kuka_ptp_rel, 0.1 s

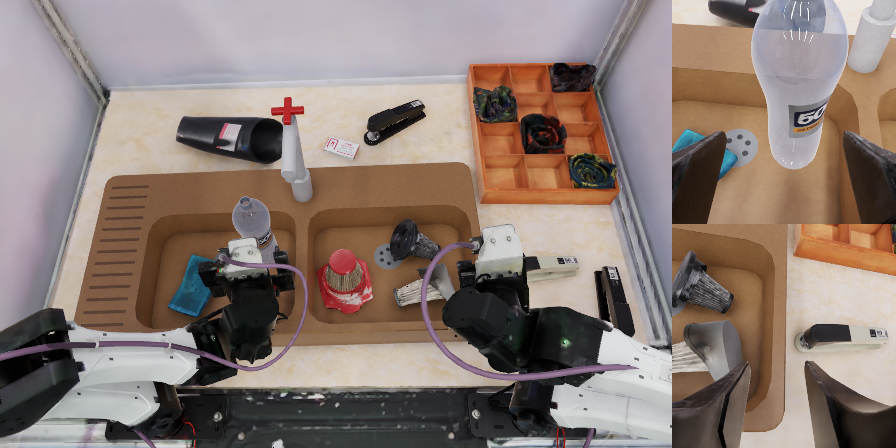R joints 67 35 34 -50 60 35, 181 -229 176, 91 -4 -41, 4 -98 18, 42. L joints -64 70 15 38 -72 -16, 247 157 134, 99 14 -9, 14 -99 0, 86. Camera -167 -31 964, 49 4 -87, 0 -100 -5

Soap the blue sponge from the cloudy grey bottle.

R: PTP_REL {A1 0.31, A2 2.78, A3 0.63, A4 -0.58, A5 -1.05, A6 1.47}
L: PTP_REL {A1 0.02, A2 1.82, A3 0.80, A4 -1.20, A5 -0.01, A6 -1.17}
